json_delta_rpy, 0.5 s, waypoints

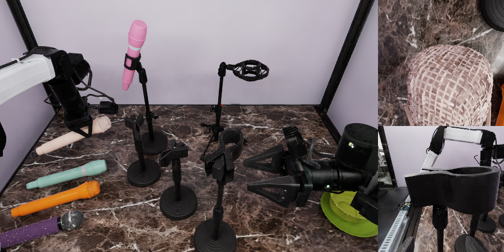R 145 -132 265, 4 100 -4, 100 -4 -1, 55. L 422 310 136, 10 -9 -99, -94 -35 -6, 34. Camera -171 -21 648, 77 2 -64, 2 -100 -1

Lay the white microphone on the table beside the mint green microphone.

{"right": {"position": {"x": 0.0, "y": -0.2, "z": -0.6}, "rotation": {"roll": -0.1, "pitch": 0.1, "yaw": 0.2}}, "left": {"position": {"x": 14.5, "y": 23.1, "z": -84.7}, "rotation": {"roll": 10.0, "pitch": 7.2, "yaw": 0.5}, "grip": 0.00}}
